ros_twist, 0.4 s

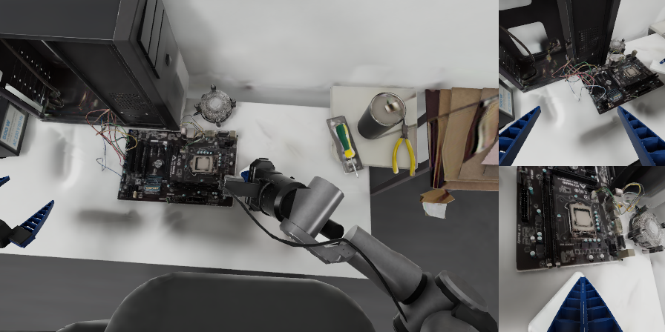R 354 -8 56, 40 48 -78, 91 -8 41, 0. L 247 409 244, 75 -31 -58, -40 -92 -2, 101. Camera 165 -30 886, 25 2 -97, 6 -100 0

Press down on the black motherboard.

right_twist: {linear: {x: -0.018, y: 0.081, z: -0.017}, angular: {x: -0.03, y: -0.01, z: 0.20}}
right_gripper: {position: 0.000}
left_twist: {linear: {x: 0.000, y: 0.000, z: 0.000}, angular: {x: 0.00, y: 0.00, z: 0.00}}
left_gripper: {position: 0.101}
